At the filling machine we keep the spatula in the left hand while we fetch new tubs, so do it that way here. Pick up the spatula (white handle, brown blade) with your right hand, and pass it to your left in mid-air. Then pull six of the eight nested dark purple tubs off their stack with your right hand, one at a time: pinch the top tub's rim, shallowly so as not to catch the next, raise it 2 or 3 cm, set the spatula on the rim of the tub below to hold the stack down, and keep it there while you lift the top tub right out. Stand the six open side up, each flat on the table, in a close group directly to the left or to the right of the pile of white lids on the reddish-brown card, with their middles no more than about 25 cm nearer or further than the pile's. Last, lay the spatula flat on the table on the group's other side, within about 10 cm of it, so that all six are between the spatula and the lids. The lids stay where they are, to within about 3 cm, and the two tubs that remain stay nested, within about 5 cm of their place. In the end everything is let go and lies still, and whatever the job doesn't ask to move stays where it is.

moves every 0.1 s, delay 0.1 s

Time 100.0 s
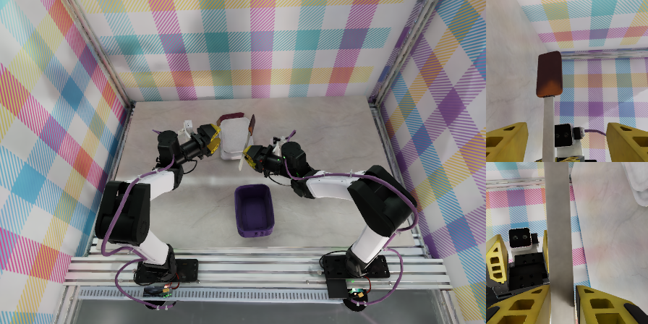C559 R491693376415516550512599488017 L477683392581506558506400502053

R496445512516505515490 L542472514505504490500
R498448511515505512490 L533474516506501494500
R498451510514505511490 L527479517506499496500
R498453510514505510490 L520483517505498497500
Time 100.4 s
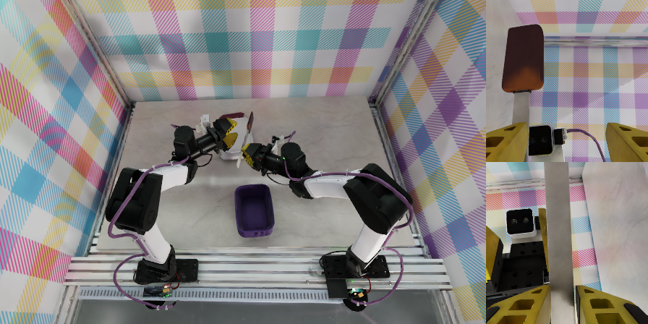C559 R491691376415513551509599489017 L487680394584502554502400501053

R498453510514505510490 L517486516504498497500
R499457508513504509490 L514491513503499498500
R501467505510503507490 L513496510502500499500
R502478502507501505490 L510496507502500499493
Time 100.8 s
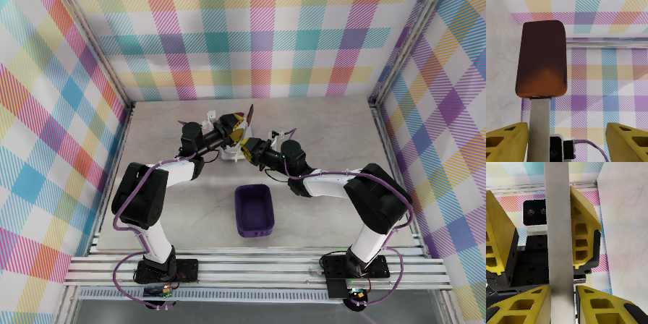C559 R490684379417504555502600496017 L491680397584501555501400501053

R501485500505500503490 L507494505502500499493
R501489499504500502490 L505491505503500498500
R501493499 L504490505503499498500
R501495499 L504490505503500498500
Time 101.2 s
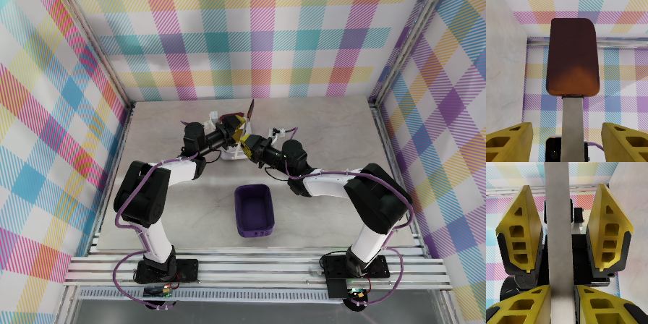C559 R490681379417500556500600500017 L492681397584502555501400502047

R501497499 L504490505503500498500
R501498499 L503490504503500499491
R500498499 L502492502503500499491
L501495501502500499495
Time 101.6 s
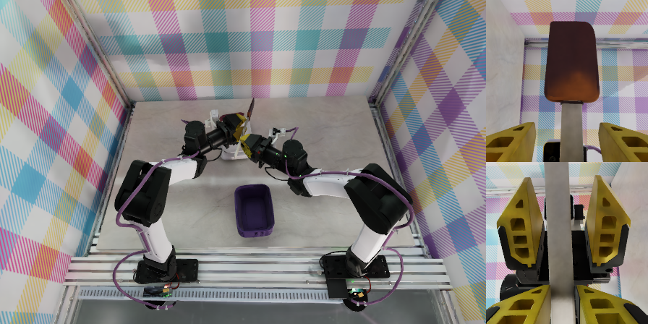C559 R490680379417499556499600501017 L493680398584501555500400500039

L500497500
hold
R500502499
L500500500500500500492
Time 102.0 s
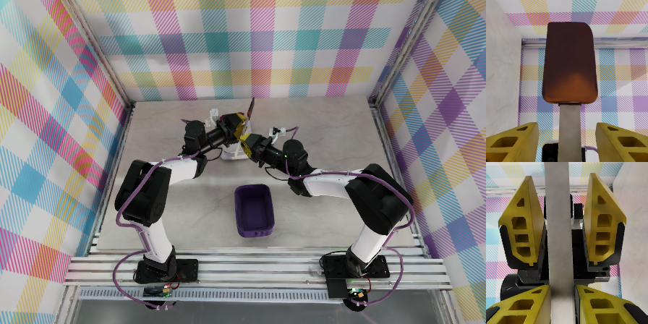C559 R490680379417499556499600502017 L493679398584499555500400499039

R500502499 L500500500500500500492
R500502500 L500500500500500500495
R500502500
R500502499
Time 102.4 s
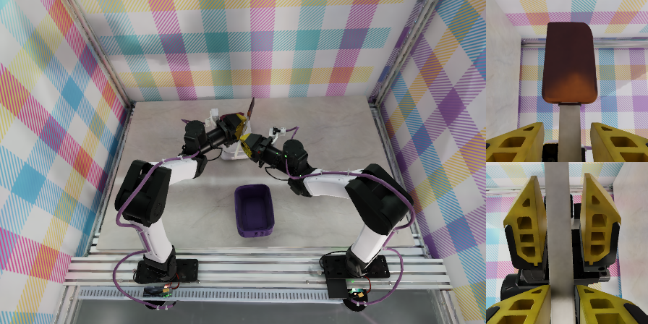C559 R490679379417498556499600502017 L493679398584499555500400499031

R500502499
R500502500 L500501500500500500470
R500502500 L500501500500500500470
L500501500500500500485
L500501500500500500485
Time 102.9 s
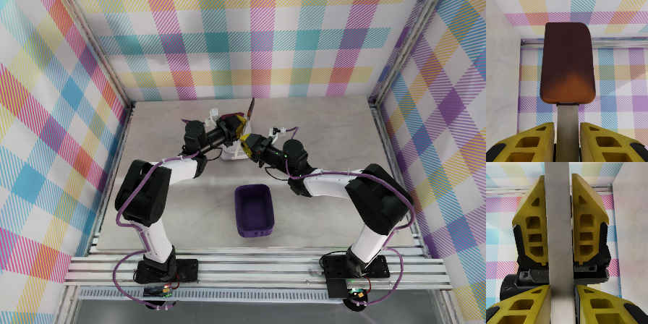C559 R490680379417499556500600502017 L493679398584499555499400499016

L500501500500500500485
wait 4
L500501500499500501514
L500501500499500501507
L500501500499500501505
hold
hold
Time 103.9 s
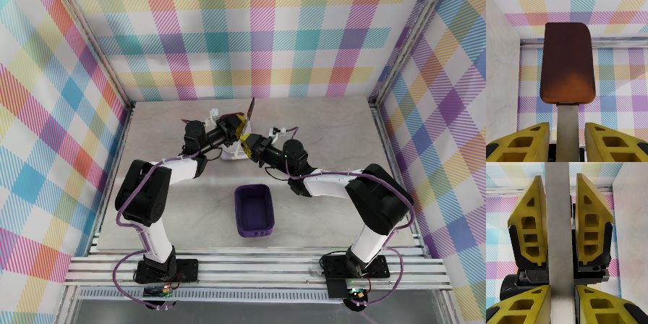C559 R490680379417499556500600502017 L493679398584499555499400499023

hold
hold
L503500498
L506499496501501500500
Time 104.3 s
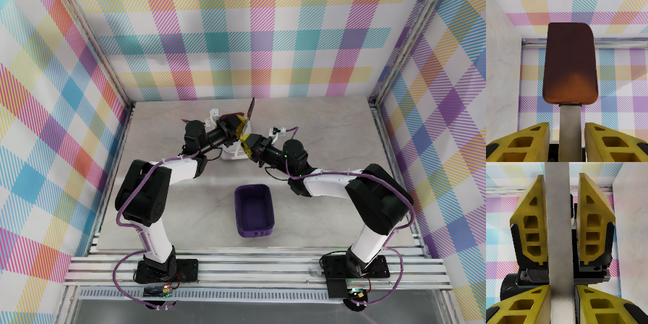C559 R490680379417499556500600502017 L493679398584500555500400500023

L505499496
L503498497
L500498499
L500498499
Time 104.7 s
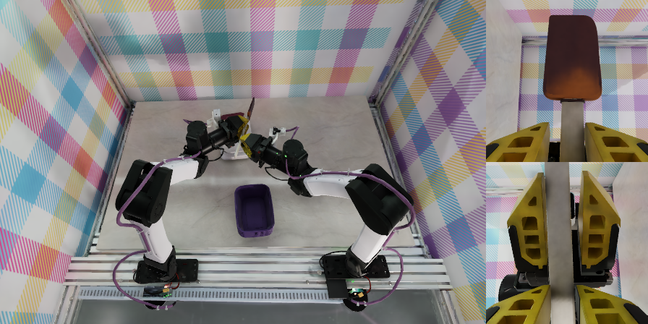C559 R490680379417499556500600502017 L495679398584500554500400500023

L500498499
L500498499
L500498499
L500498499501500500478
L500498499501500500478
L500499499500500500485
L500499499500500500485
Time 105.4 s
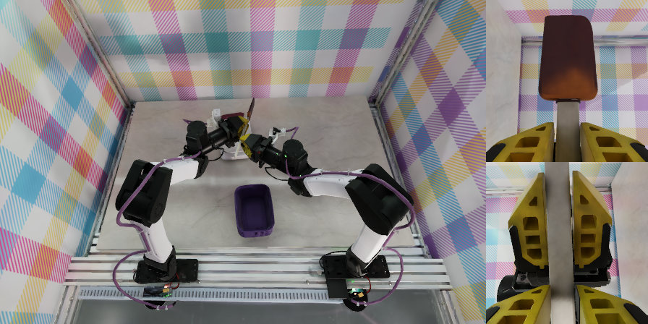C559 R490680379417499556500600501017 L495679398584500554500400499016

L500499499500500500485
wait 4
R500500500500500500533
R500500500500500500534
R500500500500500500527
hold
hold
